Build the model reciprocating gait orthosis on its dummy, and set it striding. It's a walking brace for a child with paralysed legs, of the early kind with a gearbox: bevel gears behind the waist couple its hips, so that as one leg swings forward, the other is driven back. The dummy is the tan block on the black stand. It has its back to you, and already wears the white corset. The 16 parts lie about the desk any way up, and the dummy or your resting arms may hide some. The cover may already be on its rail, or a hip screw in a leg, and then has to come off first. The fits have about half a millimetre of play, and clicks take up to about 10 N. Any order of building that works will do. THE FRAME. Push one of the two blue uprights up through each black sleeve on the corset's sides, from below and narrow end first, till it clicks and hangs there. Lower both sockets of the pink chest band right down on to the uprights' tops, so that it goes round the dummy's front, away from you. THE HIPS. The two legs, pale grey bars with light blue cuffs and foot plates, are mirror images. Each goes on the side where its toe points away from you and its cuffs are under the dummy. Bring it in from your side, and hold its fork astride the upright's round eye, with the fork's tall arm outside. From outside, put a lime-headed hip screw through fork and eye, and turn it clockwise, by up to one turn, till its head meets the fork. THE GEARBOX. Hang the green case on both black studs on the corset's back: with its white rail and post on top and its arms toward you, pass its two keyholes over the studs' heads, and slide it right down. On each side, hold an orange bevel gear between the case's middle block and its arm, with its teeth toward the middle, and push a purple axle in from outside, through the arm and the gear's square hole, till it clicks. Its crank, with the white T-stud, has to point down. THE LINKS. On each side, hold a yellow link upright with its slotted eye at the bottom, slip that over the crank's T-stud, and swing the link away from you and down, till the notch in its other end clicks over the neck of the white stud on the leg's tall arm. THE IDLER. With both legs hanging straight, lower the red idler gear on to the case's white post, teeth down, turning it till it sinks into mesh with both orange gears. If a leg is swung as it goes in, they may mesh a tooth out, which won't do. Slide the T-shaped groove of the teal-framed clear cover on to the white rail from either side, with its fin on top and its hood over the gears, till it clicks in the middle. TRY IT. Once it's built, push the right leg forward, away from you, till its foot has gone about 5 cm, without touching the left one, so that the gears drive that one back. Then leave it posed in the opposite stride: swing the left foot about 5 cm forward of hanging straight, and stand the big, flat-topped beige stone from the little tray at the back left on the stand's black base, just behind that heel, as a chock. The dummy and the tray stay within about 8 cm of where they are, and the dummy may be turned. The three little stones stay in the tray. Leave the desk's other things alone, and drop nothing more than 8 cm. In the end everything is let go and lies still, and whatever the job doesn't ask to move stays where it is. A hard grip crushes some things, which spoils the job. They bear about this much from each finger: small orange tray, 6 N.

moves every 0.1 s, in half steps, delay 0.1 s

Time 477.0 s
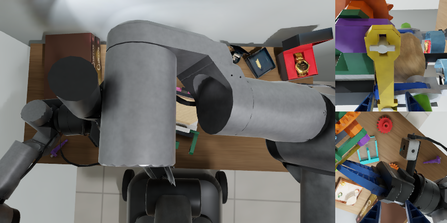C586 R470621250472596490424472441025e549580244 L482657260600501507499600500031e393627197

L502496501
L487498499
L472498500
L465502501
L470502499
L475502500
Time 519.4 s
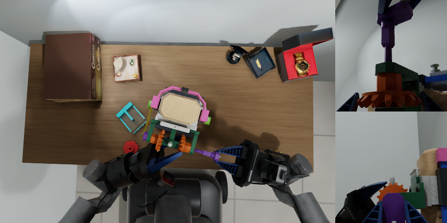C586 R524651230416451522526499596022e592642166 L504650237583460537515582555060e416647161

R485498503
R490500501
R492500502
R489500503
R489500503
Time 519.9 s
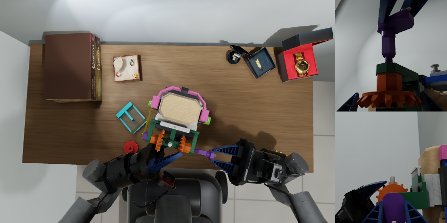C586 R522651231416451522526499596022e591643166 L504650237584460537515582555060e416647161

R489500503
R493500501e492504493
R493498501e492504493
R494498503
R492500502 Le507500492
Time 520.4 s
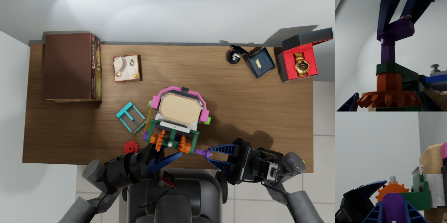C586 R520651231416450522526499597022e590644166 L504650237584460537515582555060e416647161

R492500502 Le507500492
R492500502
R492500502
R493500501
R492498502
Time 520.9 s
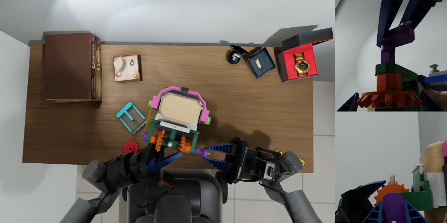C586 R518651232416450522526499596022e589644166 L504650237584460537515583554060e416647160

R492500502
R493500501
hold
hold
hold
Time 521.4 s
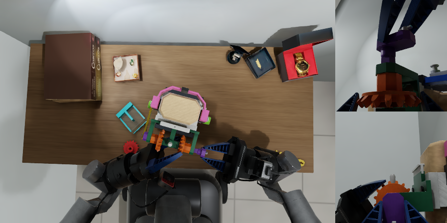C586 R517651232416450522526499597022e588645167 L504650237584460537515582555060e417647160

hold
L501500498497500501519
L501500498497500501519
L500500500500500500513
hold
hold
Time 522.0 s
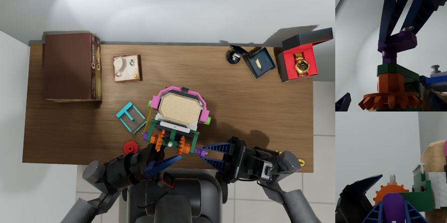C586 R517651232416450522526499597022e588645167 L504650237584460538515583554077e417647160

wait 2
R497500501
R495500502
R492500502
R492500502
R492500502
R493500501
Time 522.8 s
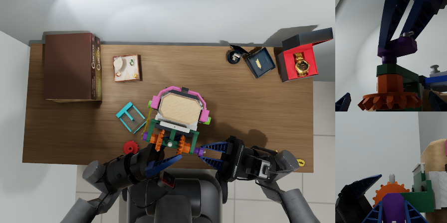C586 R515651233416450522526499597022e588645167 L504650237584460538515583554077e417647160

R496500500
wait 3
R497500501
R495500502
hold
hold
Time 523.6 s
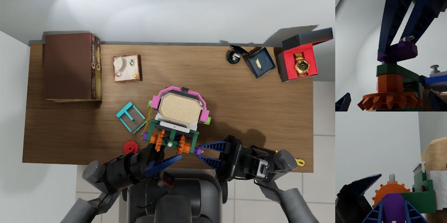C586 R514651233416450522526499597022e587645167 L504650237584460538515583554077e417647160

hold
hold
L500500500500500500472
L500500500500500500472
L500500500500500500484
L501500498500500500491
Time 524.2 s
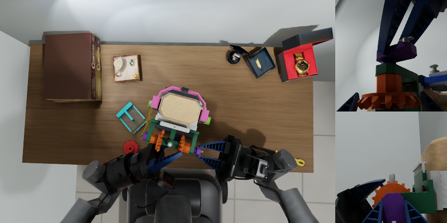C586 R514651233416451522526499597022e587646167 L504650237584460538515583554060e417647160

L501500498500500500491
L500500500500500500491
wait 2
R497500501
R495500502
R493500501
R490500501
R489500503
R492500502
R495500502
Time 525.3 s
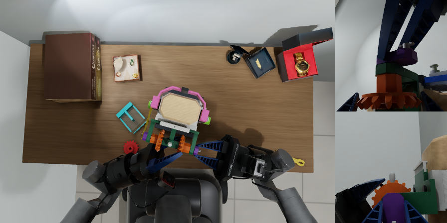C586 R512651234416450522526499597021e586646168 L504650237584460538515583554060e417647160

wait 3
R500500500
R501500498
R500500500498500499519
R500500500498500499519
R503500499500500500513
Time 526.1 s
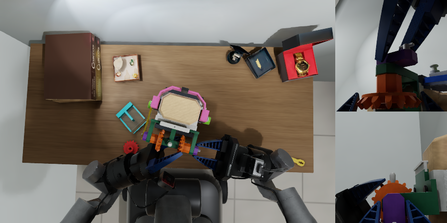C586 R512650233416451522526499597038e586646168 L504650237584460538515583554060e417647160

R504502500
R503502502
R503500502
hold
R512506500 L500500500500500500515
R520510497 L500500500500500500515
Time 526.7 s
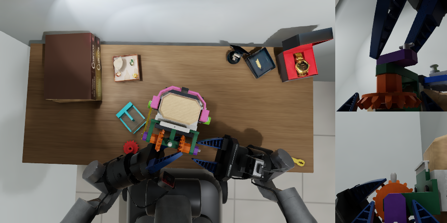C586 R512651233416451522525499597039e587646168 L504650237584460538515583554064e416647159

R525514496 L497502498500500500510
R525512496 L493502496
R522512498 L491504495
R519510499 L490504497
R519508499 L491506500
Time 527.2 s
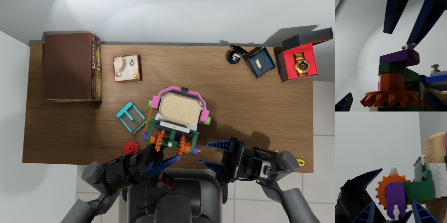C586 R518655231416451522525499597039e587645168 L503650236584460538515583554074e416647159

R517508498 L491504500
R513506501 L494504499
R506502501 L492504498
R503498502 L488506498
L486506497
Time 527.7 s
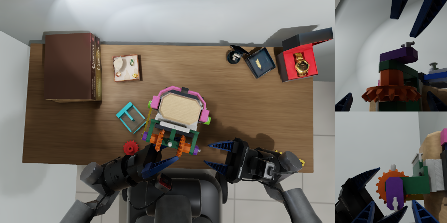C586 R520656231416451522526499597039e588645169 L501651235584460538515583554074e416646159

L488506498
L489506499
L489506499
L490506497
L490504497
